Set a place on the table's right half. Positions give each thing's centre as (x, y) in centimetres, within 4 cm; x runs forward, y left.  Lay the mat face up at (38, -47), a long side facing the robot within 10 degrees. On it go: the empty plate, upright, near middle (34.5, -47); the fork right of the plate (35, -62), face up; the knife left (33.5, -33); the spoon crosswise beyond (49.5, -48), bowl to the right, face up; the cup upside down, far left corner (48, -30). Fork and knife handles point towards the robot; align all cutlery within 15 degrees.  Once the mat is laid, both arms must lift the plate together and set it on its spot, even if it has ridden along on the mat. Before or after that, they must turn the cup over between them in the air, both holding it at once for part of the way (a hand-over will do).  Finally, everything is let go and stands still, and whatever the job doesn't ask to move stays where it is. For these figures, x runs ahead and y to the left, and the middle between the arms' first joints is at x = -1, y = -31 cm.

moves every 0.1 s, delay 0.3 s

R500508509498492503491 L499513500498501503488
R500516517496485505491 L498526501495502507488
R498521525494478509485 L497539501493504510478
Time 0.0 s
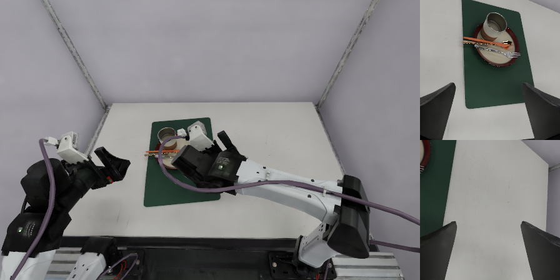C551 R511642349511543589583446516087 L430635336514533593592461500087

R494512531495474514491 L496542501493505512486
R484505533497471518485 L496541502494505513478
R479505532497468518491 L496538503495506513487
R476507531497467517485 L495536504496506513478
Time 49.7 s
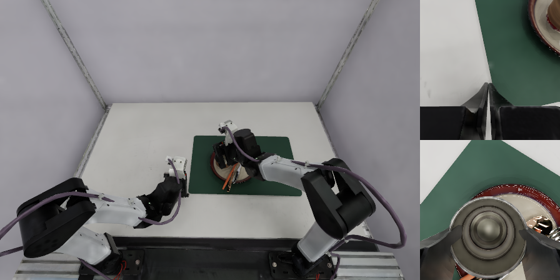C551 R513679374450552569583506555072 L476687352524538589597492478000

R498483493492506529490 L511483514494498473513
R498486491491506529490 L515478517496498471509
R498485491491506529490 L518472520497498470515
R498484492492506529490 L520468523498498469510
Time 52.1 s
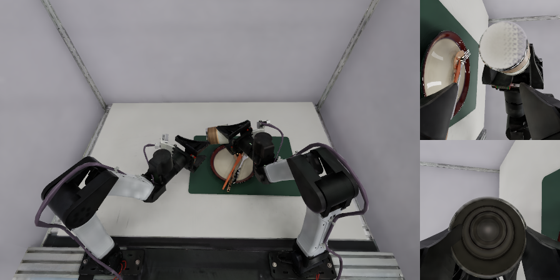C551 R511660386443505582514599503072 L496666371556514582518402505083

R503496505497504509490 L500476515505497488500
R503495504499503506490 L498478513506497490500
R503495503500502504490 L496480512506497493500
R502496503501502502490 L495483511506496494500
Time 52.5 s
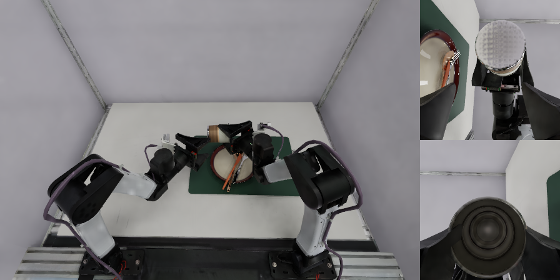C551 R512660387445504584505600499072 L497664372556510582508401507086

R502497502 L495484510506497495500
R502498502 L495484510506497496500
R501498502 L495486510505497497500
L496488507504497497500
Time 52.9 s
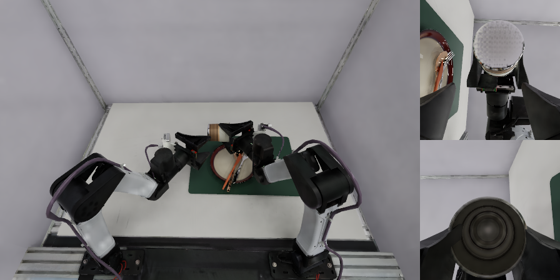C551 R512659388447503585502600498072 L498663373556508582504400507086

L498493504503498499500
L499498501
hold
L499503500
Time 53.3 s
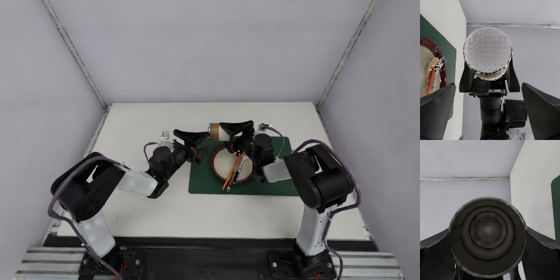C551 R513659388448502585501600498072 L497659376555502584501400502086

L500503500
L500503500
L500503499
L500502499
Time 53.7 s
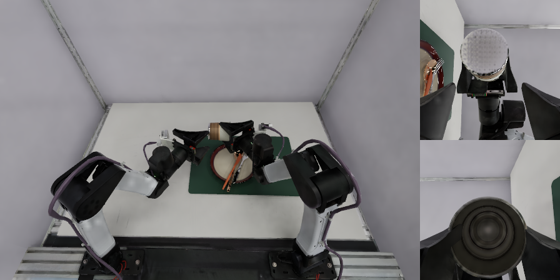C551 R513659389448502585501600499072 L497658376554501584500400501086

L501502499
L501502499
L501502499
L504504510
L507506520
L507505520
